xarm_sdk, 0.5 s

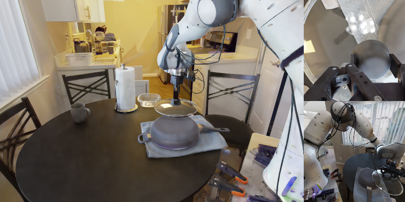R 567 -320 137, 0 1 -100, -40 92 1, 55. Camera 109 572 568, 54 -75 -39, -82 -58 -2
arm.set_servo_cartesian([566.7, -320.1, 136.7, 179.7, 0.2, -156.5])
arm.set_gripper_position(531)

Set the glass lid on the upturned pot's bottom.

arm.set_servo_cartesian([513.5, -229.6, 157.9, 179.8, 0.2, -158.2])
arm.set_gripper_position(144)
